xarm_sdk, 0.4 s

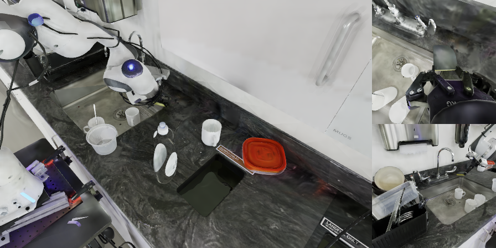R 642 -63 192, 47 21 -86, 40 -91 0, 63. Camera 102 -749 924, 51 49 -71, 70 -72 1
arm.set_servo_cartesian([642.0, -63.1, 192.1, -179.7, -31.1, 23.7])
arm.set_gripper_position(635)

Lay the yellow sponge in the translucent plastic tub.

arm.set_servo_cartesian([556.7, -69.9, 229.3, -179.7, -20.2, 26.1])
arm.set_gripper_position(226)
